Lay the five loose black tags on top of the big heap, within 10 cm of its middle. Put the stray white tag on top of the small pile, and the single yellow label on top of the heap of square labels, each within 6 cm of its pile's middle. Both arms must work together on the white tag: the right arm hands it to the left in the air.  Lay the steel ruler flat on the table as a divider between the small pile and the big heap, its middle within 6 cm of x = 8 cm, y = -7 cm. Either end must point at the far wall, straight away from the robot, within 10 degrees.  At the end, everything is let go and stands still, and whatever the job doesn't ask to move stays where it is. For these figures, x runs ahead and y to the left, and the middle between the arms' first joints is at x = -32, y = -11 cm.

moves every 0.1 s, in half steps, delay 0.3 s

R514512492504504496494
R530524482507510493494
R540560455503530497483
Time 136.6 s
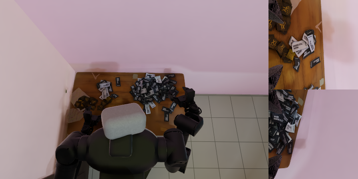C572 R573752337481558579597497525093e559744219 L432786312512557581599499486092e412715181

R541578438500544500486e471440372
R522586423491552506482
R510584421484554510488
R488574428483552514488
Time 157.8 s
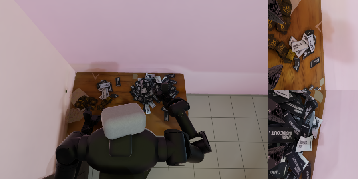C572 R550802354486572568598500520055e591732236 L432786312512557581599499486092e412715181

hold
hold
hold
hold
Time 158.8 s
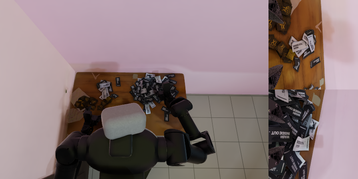C572 R551795352480571567596502527055e597726234 L432786312512557581599499486092e412715181

R570526379492438497500e539412474
R568526378492438497500e520444480
R570522388494442500500
R568520395494446500500
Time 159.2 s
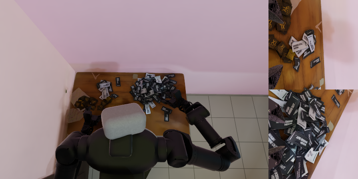C572 R560793332451571551574503567055e613703228 L432786312512557581599499486092e412715181

R556518420496460499500
R539514443496472499500
R520508472497486500500
R510504493
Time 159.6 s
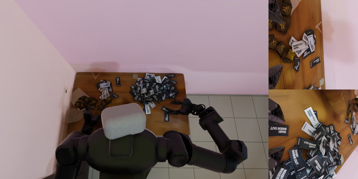C572 R570796312435571527543505590055e615696227 L432786312512557581599499486092e412715181

hold
hold
hold
hold
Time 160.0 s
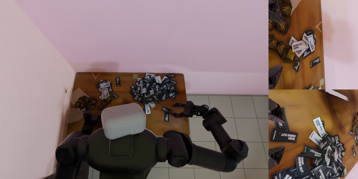C572 R574797305432572517531506595055e616696228 L432786312512557581599499486092e412715181

R496526501500508500500
R489550503500514500500
R482564501500518500500
R482564507500518500500
R486548505499510501500
R489532505
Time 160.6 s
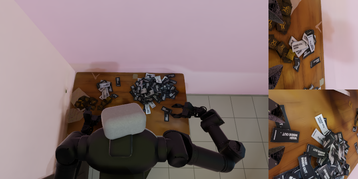C572 R573803305434572522537506593055e614700227 L432786312512557581599499486092e412715181

R496514507
R497504503
R500500500500500500471
R500500500500500500471
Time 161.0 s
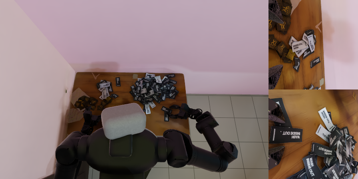C572 R571812306435572525542507590055e610708226 L432786312512557581599499486092e412715181

R499500499500500500477
R500502497500500500488
R500502497500500500488
R501502499500500500488
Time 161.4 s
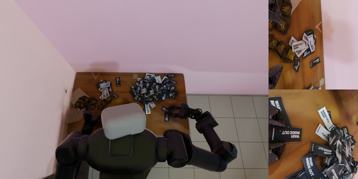C572 R571812307435572525542506590039e610708226 L432786312512557581599499486092e412715181

hold
R499478499
R499452499
R486424522501502499490
R471416539
R442438570506504500490
R428468592507506499490e492532530
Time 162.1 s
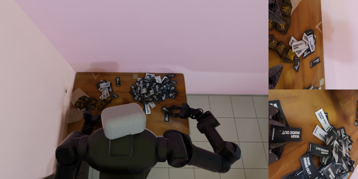C572 R571806307436572526543507590039e612704226 L432786312512557581599499486092e412715181

R416480603506506500490e478564538
R413476615507508502490
R413476618508508500490
R413476615508508500490
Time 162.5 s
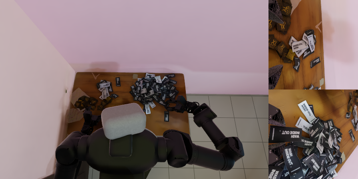C572 R561798320439574529548505588039e614702231 L432786312512557581599499486092e412715181

R419482606510508502490
R426490597507506502490
R455512557
R480522528e470530515
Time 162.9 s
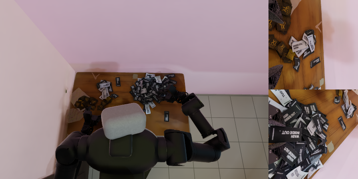C572 R546796341442573535554502584039e606716241 L432786312512557581599499486092e412715181

R498522507501500499517e484518498
R497506503501502501517
R499496504501500501514
R497496503501500501506
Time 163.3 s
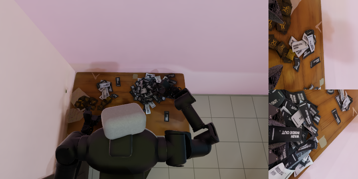C572 R539799350443573538555500583039e599724248 L432786312512557581599499486092e412715181

R497496503
R497496503
R497496503
R499496501
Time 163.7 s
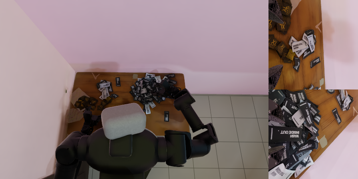C572 R539800350443572538556500583054e599725248 L432786312512557581599499486092e412715181

hold
hold
hold
hold
R503476494500502500500
